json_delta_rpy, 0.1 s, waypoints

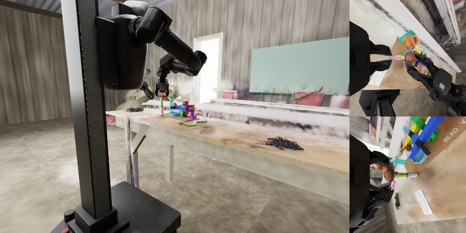R 458 139 164, 49 52 -70, -71 71 3, 54. L 438 225 143, 15 -65 -74, -97 -25 2, 13. Camera -577 -840 258, 76 62 -18, 63 -77 0

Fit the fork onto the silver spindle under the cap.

{"right": {"position": {"x": 0.1, "y": -0.6, "z": -0.6}, "rotation": {"roll": -0.2, "pitch": -0.7, "yaw": -0.1}, "grip": 0.42}, "left": {"position": {"x": 2.1, "y": -11.7, "z": 4.2}, "rotation": {"roll": -1.5, "pitch": -0.5, "yaw": -0.5}, "grip": 0.00}}
